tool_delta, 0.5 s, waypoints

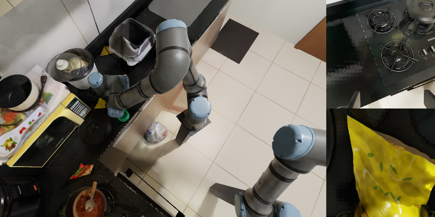R -337 1067 422, 0 100 0, -4 0 100, 74. L 262 669 -449, -41 89 -22, -56 -5 83, 88. Camera 1072, 0 94 33, 100 0 0

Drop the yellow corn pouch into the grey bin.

R498500497500500500460
